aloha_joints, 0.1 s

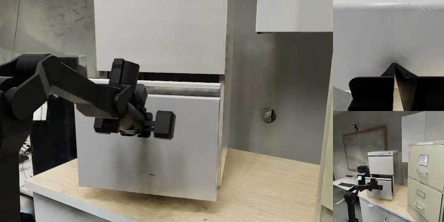R joints 13 96 71 -2 -3 -1, 492 121 226, 86 24 -46, 27 -96 0, 0. Camera -174 -348 462, 83 50 -23, 52 -86 0
[0.225, 1.669, 1.231, -0.037, -0.045, -0.018, 0.00]

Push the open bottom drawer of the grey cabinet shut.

[0.225, 1.670, 1.231, -0.036, -0.046, -0.018, 0.00]
